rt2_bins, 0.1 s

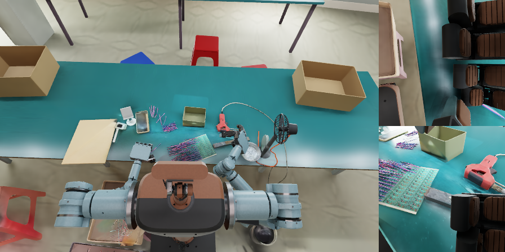R 468 -273 122, 31 75 -58, -46 65 61, 144, tips -79 -43 124, -125 -203 92, -100 -217 86, -14 -82 62, 5 -92 53. L 391 223 1, -2 3 -100, 97 23 -1, 0, tips -72 87 95, -66 99 98, -38 89 79, -12 82 62, 8 92 54. Camera -156 -18 1219, 53 -1 -85, 0 -100 2

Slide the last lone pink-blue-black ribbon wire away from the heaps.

0 128 128 128 128 128 128 1 128 128 128 128 128 128 128 128 128 128 128 128 128 128 128 127 128 128 128 128 128 255 128 128 128 128 128 128 128 128 128 128 128 128 128 128 128
